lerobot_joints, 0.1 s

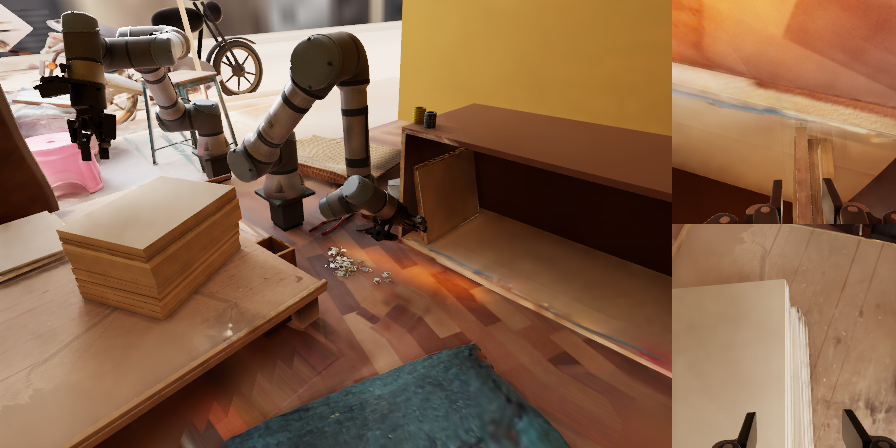R joints -30 -131 -48 -69 88 31, 553 379 303, 23 32 -92, 50 -85 -17, 61. L joints 19 -133 -133 27 132 111, -209 765 -28, -76 13 -64, 6 -96 -27, 31. Camera 666 1462 614, -53 -69 -49, -78 63 -3
{"right_j1.pos": -29.8, "right_j2.pos": -130.8, "right_j3.pos": -47.6, "right_j4.pos": -68.7, "right_j5.pos": 87.6, "right_j6.pos": 31.2, "right_grip.pos": 69, "left_j1.pos": 19.2, "left_j2.pos": -133.4, "left_j3.pos": -133.0, "left_j4.pos": 27.0, "left_j5.pos": 132.0, "left_j6.pos": 110.5, "left_grip.pos": 35}

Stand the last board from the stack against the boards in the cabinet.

{"right_j1.pos": -29.8, "right_j2.pos": -130.8, "right_j3.pos": -47.6, "right_j4.pos": -68.7, "right_j5.pos": 87.6, "right_j6.pos": 31.2, "right_grip.pos": 69, "left_j1.pos": 12.8, "left_j2.pos": -126.3, "left_j3.pos": -132.7, "left_j4.pos": 14.4, "left_j5.pos": 135.0, "left_j6.pos": 102.9, "left_grip.pos": 35}
